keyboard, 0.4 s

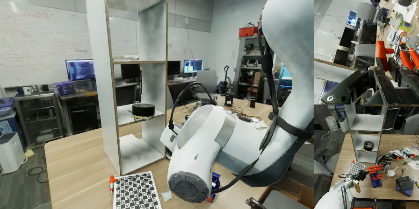R 142 248 534, 26 9 96, 30 94 -17, 13. Camera 628, 0 29 96, 100 0 0

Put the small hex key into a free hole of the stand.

> d20 f42 s5 i4 e4 j6 x13
